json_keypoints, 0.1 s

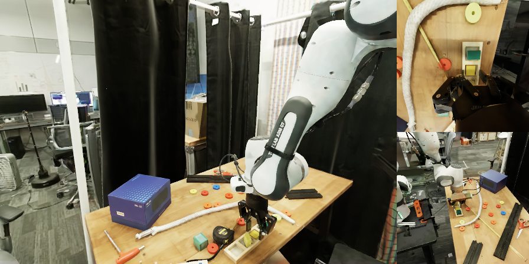R 414 -61 25, 0 0 -100, -100 9 0, 44. Camera 129 469 541, 70 -67 -25, -70 -72 -3
{"arm": {"points": [414.8, -61.3, 144.8, 446.3, -64.3, 24.6, 382.2, -58.4, 24.9]}}

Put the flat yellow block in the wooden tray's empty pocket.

{"arm": {"points": [415.1, -61.8, 147.8, 447.5, -64.2, 27.8, 383.0, -58.4, 27.8]}}
